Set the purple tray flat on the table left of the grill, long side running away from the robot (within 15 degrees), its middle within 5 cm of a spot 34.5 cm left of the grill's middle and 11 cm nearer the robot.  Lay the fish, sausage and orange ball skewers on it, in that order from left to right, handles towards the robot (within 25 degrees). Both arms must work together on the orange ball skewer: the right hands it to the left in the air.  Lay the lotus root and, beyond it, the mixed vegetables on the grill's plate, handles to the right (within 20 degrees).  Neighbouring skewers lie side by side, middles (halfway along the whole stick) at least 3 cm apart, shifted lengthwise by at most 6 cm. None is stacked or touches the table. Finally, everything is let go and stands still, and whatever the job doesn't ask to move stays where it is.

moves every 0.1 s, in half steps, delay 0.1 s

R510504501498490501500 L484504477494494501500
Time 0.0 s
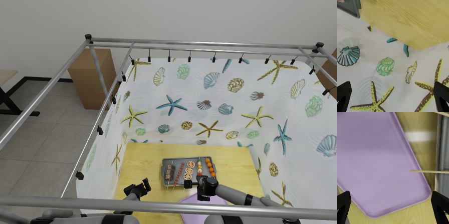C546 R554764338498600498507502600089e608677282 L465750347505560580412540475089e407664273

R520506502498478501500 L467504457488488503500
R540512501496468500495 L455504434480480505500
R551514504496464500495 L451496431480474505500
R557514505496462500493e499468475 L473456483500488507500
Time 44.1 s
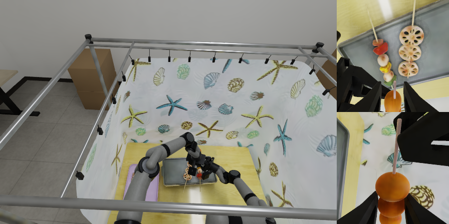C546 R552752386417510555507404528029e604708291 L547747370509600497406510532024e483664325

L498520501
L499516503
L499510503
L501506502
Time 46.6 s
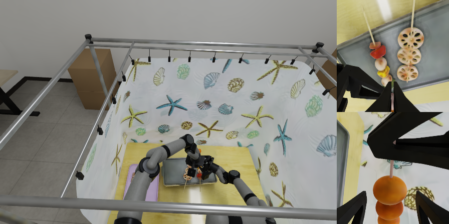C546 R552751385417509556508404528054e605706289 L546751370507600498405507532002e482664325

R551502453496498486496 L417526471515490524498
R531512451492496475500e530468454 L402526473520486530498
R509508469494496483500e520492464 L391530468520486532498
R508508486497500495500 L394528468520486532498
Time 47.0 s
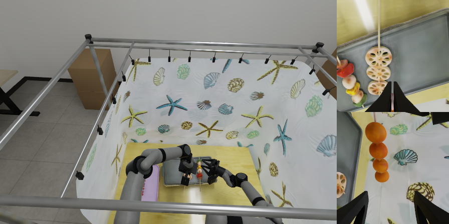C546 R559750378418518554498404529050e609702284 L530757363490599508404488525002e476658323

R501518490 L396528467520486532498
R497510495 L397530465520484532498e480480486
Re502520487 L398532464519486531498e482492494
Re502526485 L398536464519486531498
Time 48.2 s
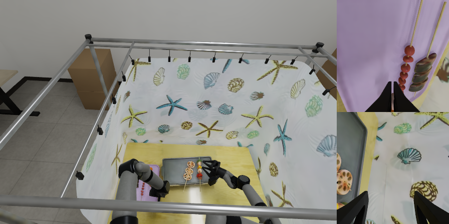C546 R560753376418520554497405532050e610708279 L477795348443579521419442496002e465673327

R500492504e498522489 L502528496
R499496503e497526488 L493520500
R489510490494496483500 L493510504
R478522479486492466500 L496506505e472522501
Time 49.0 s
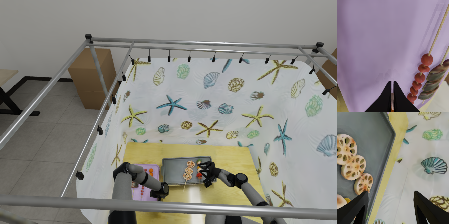C546 R554757372425548545468414539050e612701277 L478800348443580521418443494003e458682328

R477512486489492455500 L500500496498502501509e480514498
R477510488491492454500 Le475516497
R477510488491492454494 L509474492
R476510487489492455494 L521442492500500504500
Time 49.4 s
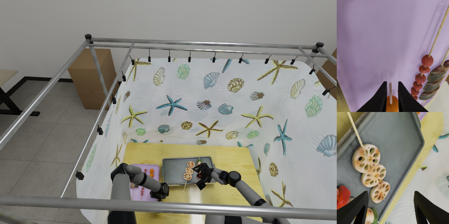C546 R548762367441573535442432544049e613696278 L478799347443580521418443495012e456683328

R475508490490492457500 L516398514503500520510
R467506492491492459500 L504372537503502531510
R467504492491492459500 L495382573504506526509
R467504492491492459500 L493406596504508514505
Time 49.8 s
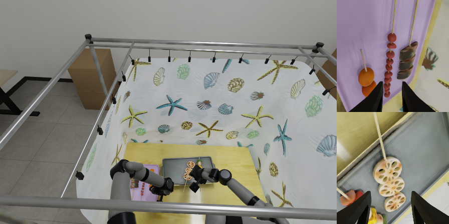C546 R543767361469592522419462545044e610699282 L479778351432570522428430498022e458672327

R468502494492492460500 L480438622505506504500
R468502494492492460500e470526546 L474456635503506498500e514482496
R468502494492494460500e465520554 L474470638502508492500e517496501
R472500501493494458500 L482468635502510492500
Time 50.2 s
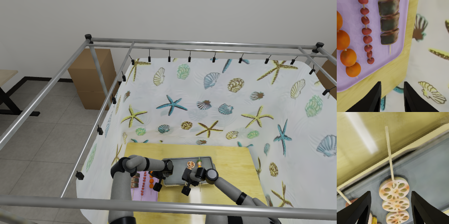C546 R537771356492599513410487541044e606704289 L476769373432570524428430500024e460667326

R473500502493494458494 L486472630502510492500
R467502496492494460494e446506565 L483476630500510493500
R469506495491496461500e441474573 L480484606500508496500
R481502507494496459500 L485488584500506496500
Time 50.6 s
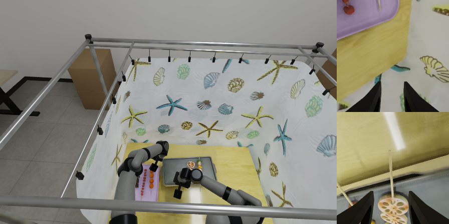C546 R531775352522598504408519535038e596706301 L472762400438573529424435503024e467671328

R487496517498496466500 L494498555498506497500
R488498514498496473500e436440560 L494500541
R489496513497500480500e449456543 L493504523497502499500
R486494516500500488500 L496504512
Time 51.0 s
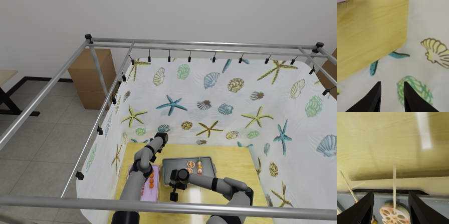C546 R532779350545589501415543529038e585696313 L470760412441575532423437505024e476677330

R485490514500500496500 L495506503
R490494506e476478515 L493506500e492504502
R493494504e483478510 L489506497e486502504
R487488513 L485504498
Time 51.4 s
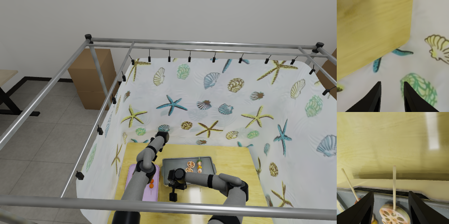C546 R532780350551586500417549527038e580692316 L473760413444576532421439507024e479679330

R485488514 L480502498
R486490511 L483502499
R485490509 L486502499
R485490509 L495502499
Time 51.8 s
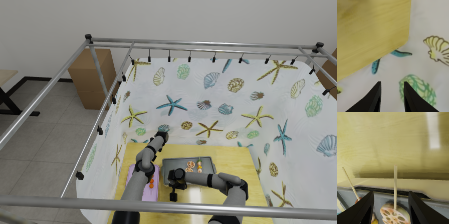C546 R531780351550587501417548528038e580691316 L471761413442575531422438507024e478679330

R490494503
R496498500
hold
hold
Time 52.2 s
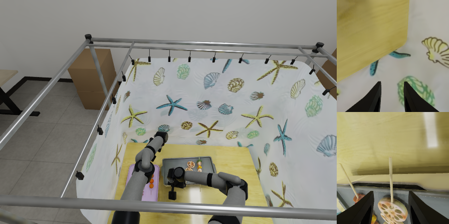C546 R530778353549587501416546529038e579691317 L470761413442575531423437506024e478679330

hold
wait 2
R507510500499496498478
R513522499498492497478
R519532500501492497489e487484506
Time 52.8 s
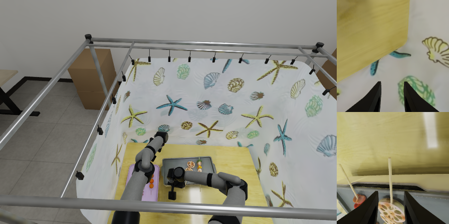C546 R531779353550587501416547528014e579691317 L470761413442575531423437507024e478679330

R522538501499494498500e484476508
R520526506
R512516516
R509516504
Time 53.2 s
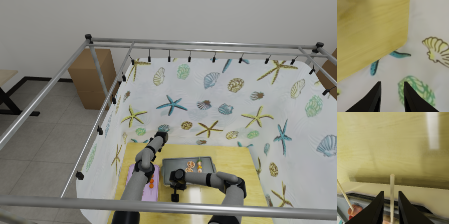C546 R534786352550587501416548526016e577689318 L470761413442575531423437507024e478679330

R509514504e485478507
R507510500500498500484e485478507
R502498508504498500484
R497492514505498501495
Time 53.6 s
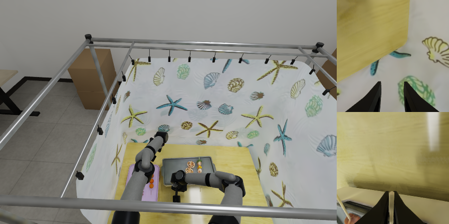C546 R536789351551586501416549525003e575688318 L470761413442575531423437507024e478679330

R500496507
R500498507
R499498505
R500490504
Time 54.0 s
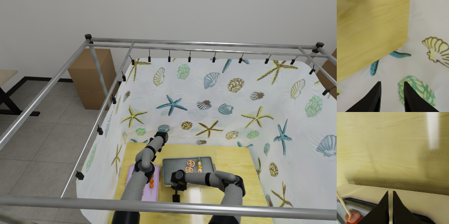C546 R536788352550586501416548525003e575687318 L470761413442575531423437507024e478679330

R499480503
R500466500
R502458499e495450499
R508456502e492444498
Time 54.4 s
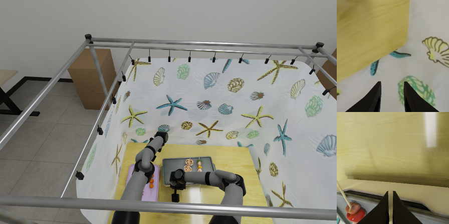C546 R534783352549587502415547524003e575684318 L470761413442575531423437507024e478679330

R506460506
R501474502
R501484497
R504492500e493480500
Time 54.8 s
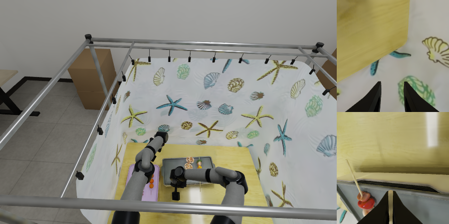C546 R534778352550587504415548524003e574677318 L470761413442575531423437507024e478679330

R504496500e493482500
R507498503
hold
hold
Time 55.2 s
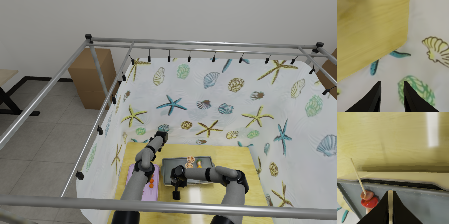C546 R535777353550586503416548525003e573675318 L470761413442575531423437507024e478679330

hold
R505500504500492500498
R505500509500480500498
R511500514500468500498
R514500519500462500498
R515498521503458501498
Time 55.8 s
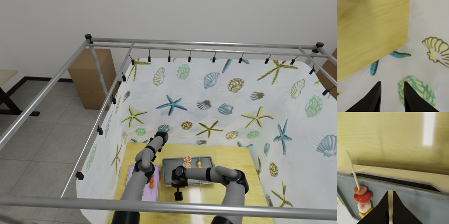C546 R535777354548587510412547510003e573674317 L470761413442575531423437507024e478679330

R516498523503458501498
R519498519502460499498
R516500518502460499498
R516498518502458499498
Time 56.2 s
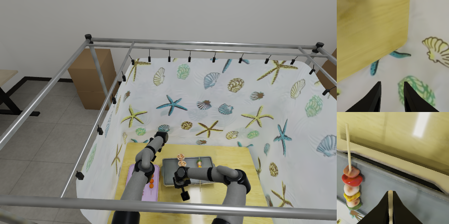C546 R537777358541587527414546480003e574670316 L470761413442575531423437507024e478679330

R516498518500458500498
R516498518500460500498
R516500518502460499498
R518500517502458499498
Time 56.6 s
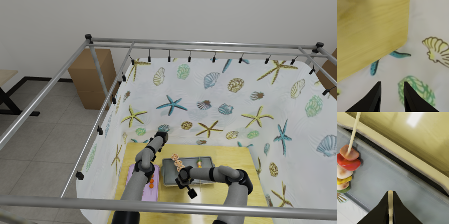C546 R540778362531587538423546456003e574668315 L470761413442575531423437507024e478679330

R514498515500458500498
R513498513500458500498
R512498516501458502498
R514498515500460500498
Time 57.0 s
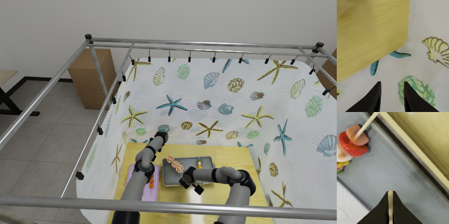C546 R542778365517587545440546434003e575665313 L470761413442575531423437507024e478679330

R512498516501460502498
R511498519503460501498
R517498520503460501498
R517496520503460501498
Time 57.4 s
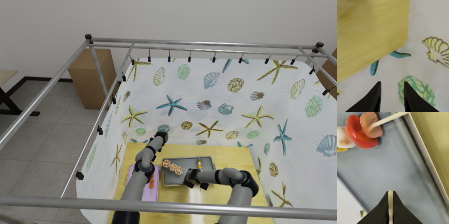C546 R543778368504588548459545421003e576664311 L470761413442575531423437507024e478679330

R514496519503460501498
R514498519502460499498
R512502516500458500498
R511512514500464500498
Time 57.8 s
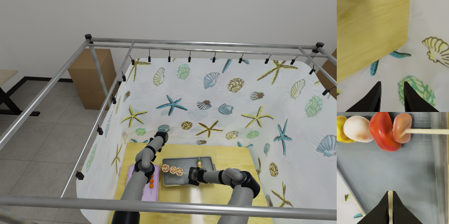C546 R545778371490587548482546413003e576663310 L470761413442575531423437507024e478679330

R510520513500472500498
R502530503500486500498
R496538493e478518518
R494532494e475512517
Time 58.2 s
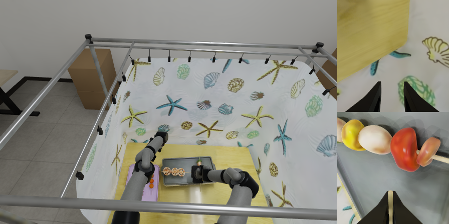C546 R548783373483587546496546411003e576665312 L470761413442575531423437507024e478679330

R494518501
R491508505
R497508502
R497506499
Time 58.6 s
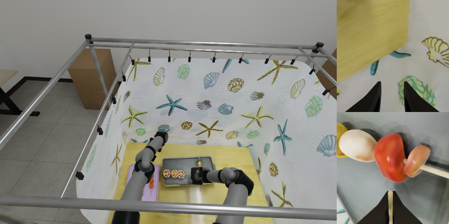C546 R548785373483587546497546411003e573667314 L470761413442575531423437507024e478679330

R495504499
R496502500501500502514
R495502499501498502511
R496502498501500502509
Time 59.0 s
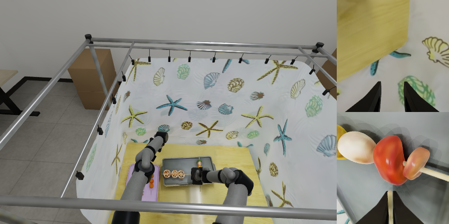C546 R548786373483587546497546411008e573667314 L470761413442575531423437507024e478679330

hold
hold
hold
hold
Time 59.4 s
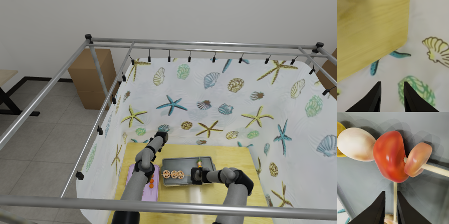C546 R548786374483587547496547412013e573666313 L470761413442575531423437507024e478679330

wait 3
R505476485500500500506
R512450469500500500506
R517448473500516500506
R528462488502534499500
R519480486501540497500
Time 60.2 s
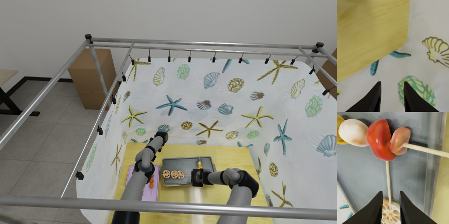C546 R549780368485587547491546412019e575661310 L470761413442575531423437507024e478679330

R506486482500540500500
R511486487502542499500
R515486486502542499500e535508484
R515488482499542498506e537514484
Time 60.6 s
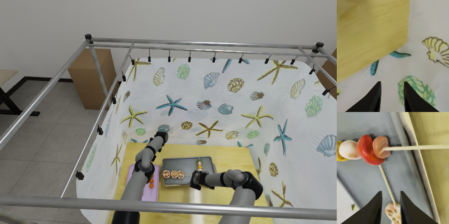C546 R550776364502587549464547419020e578659308 L470761413442575531423437507024e478679330

R517494478497544499506
R520500471496544498505
R512496477500542500500
R507492481500540500500
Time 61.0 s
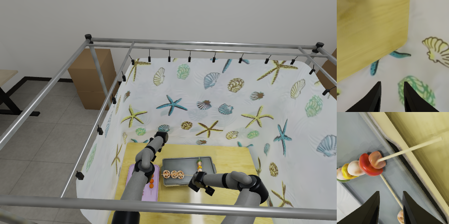C546 R552776361515587547443546432026e582661306 L470761413442575531423437507024e478679330

R514494477497542499500
R513494478497542499500
R510494478500542500500
R510496478500542500506
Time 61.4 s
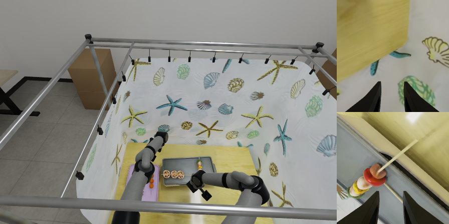C546 R554774356528587540426546451026e583661306 L470761413442575531423437507024e478679330

R510496482500542500506
R510500489500542500505
R511506491500542500500
R511512495500542500500
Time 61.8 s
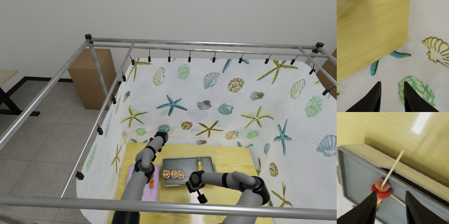C546 R555774352540588528414546477032e584664306 L470761413442575531423437507024e478679330

R514516501500544500500
R512516504500536500500
R509514504500530500500
R505510501500522500500
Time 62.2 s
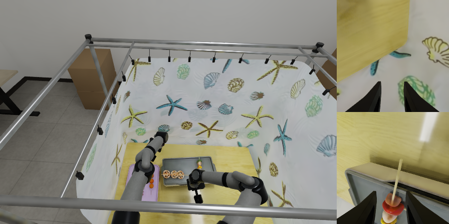C546 R558777352546587517412547498032e585667307 L470761413442575531423437507024e478679330

R500508504500514500500
R502506503500508500500
R500502504500506500500e505512501
R500500504
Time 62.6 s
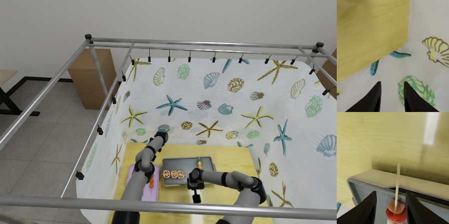C546 R558778352547587513412547506032e585669308 L470761413442575531423437507024e478679330

hold
R506500499
R504500500
R505500501
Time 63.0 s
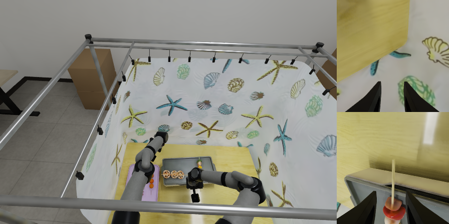C546 R557778353547588513412546506032e585670309 L470761413442575531423437507024e478679330

hold
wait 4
R503510505502500499484
R506522510503502501484
R511534510502502499491
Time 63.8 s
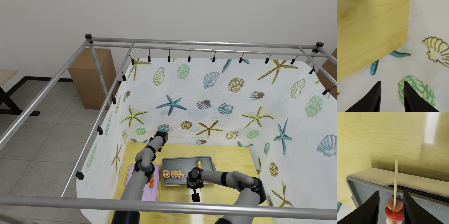C546 R559779353548587513412547507020e585671309 L470761413442575531423437507024e478679330

R510538508
R506534506
R503530505
R504524502
